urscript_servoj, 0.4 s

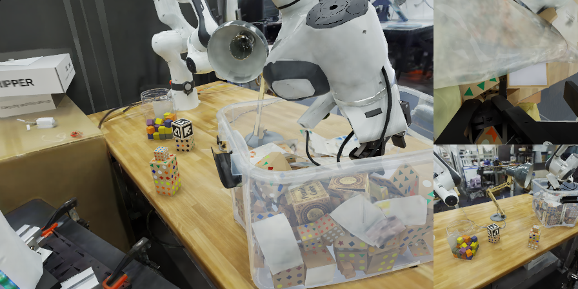R joints -38 35 1 -108 58 178 20, 547 -500 190, 48 -31 -82, 75 -34 57, 66. Camera -10 -472 490, 72 51 -48, 54 -84 -7
servoj([-0.6656, 0.6164, 0.0133, -1.8882, 1.0077, 3.1027, 0.3492])
rq_move(63)

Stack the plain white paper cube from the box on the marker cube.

servoj([-0.6612, 0.6782, 0.0194, -1.8332, 1.0010, 3.1110, 0.3606])
rq_move(61)
